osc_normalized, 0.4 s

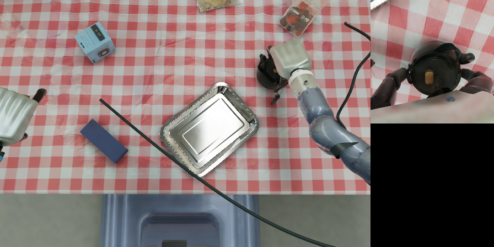R 492 -277 51, 0 1 -100, 97 25 1, 81, tips 2 84 132, -10 151 144, -16 91 88, -32 91 75, -50 89 66. L 330 334 176, 19 -9 -98, 89 -41 21, 93, tips 14 72 134, 26 152 141, 27 87 81, 43 82 71, 59 85 60. Camera 156 -7 862, 22 -1 -98, 0 -100 2

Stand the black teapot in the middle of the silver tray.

[-0.013, -0.001, 0.010, -0.007, 0.002, 0.002, 0.30, 0.002, 0.013, -0.011, 0.002, 0.018, -0.003, 0.000, 0.000, 0.000, 0.000, 0.000, 0.000, 0.000, 0.000, 0.000, 0.000, 0.000, 0.000, 0.000, 0.000, 0.000, -0.96, 0.000, 0.000, 0.000, 0.000, 0.000, 0.000, 0.000, 0.000, 0.000, 0.000, 0.000, 0.000, 0.000, 0.000, 0.000]
